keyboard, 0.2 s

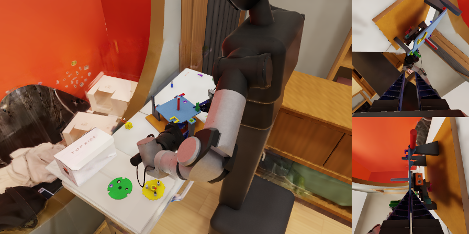R 98 832 963, -99 1 -14, 1 100 0, 5. L 42 774 758, 42 36 83, -46 -70 54, 29. Camera 942, 0 68 73, 100 0 0

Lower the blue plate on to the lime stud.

R> a1 w1 z16
